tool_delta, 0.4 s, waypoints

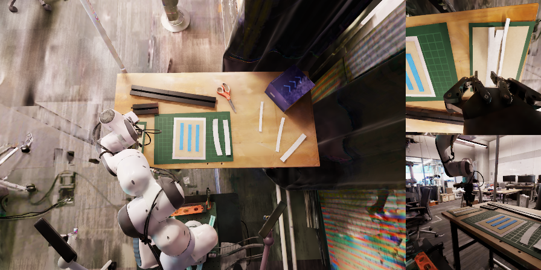R -381 1252 298, 2 100 -1, -100 2 7, 37. Camera 1308, 0 97 24, 100 0 0

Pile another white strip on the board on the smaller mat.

R464325498498499501501
